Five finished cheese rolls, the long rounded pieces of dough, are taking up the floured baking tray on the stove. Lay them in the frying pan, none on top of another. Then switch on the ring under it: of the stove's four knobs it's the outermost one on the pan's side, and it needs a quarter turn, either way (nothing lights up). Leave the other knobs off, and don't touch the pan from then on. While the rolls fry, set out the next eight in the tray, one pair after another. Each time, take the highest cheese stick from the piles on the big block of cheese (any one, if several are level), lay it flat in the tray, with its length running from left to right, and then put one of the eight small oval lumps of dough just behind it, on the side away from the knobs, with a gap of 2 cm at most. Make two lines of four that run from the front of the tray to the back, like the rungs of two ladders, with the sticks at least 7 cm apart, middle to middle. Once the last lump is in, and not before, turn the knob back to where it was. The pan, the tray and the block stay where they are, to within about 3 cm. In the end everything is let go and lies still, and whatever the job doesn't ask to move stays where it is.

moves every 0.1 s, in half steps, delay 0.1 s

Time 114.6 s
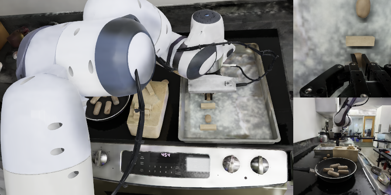C553 R516714402500600499400500509014e463575327

R497494497
R498496499
R499498498
hold
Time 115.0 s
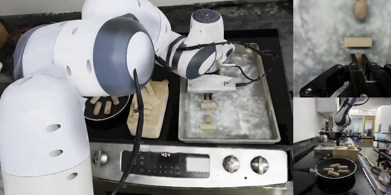C553 R515713401500600500400500509014e463574327

hold
hold
hold
R502500501500500500514
R502500501500500500513
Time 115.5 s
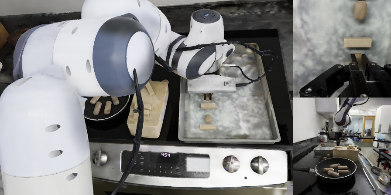C553 R515713401500600500400500509014e463574327

R501484502500500500513
R501468502500500500506
R489432497500502500540
R477400490498502501540
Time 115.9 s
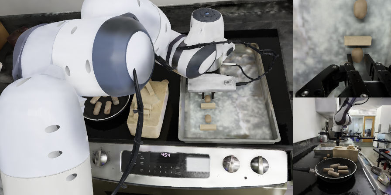C553 R516711402500600501400500509029e462571325

R438380471496506499540
R406372457494510500532
R368390440493514498523
R344410430493518498514
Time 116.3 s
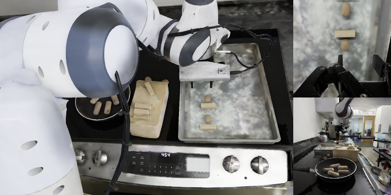C553 R506694402499600503401498511066e457561317

R336434422493520498505
R337450419493520498500
R356462427495518497500
R377468436498516494500
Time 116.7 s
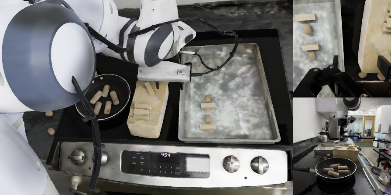C553 R483686394497600500402497517071e450551306

R407478448500514494500
R431486459500512494500
R457500472500510494500
R475508484500510494500
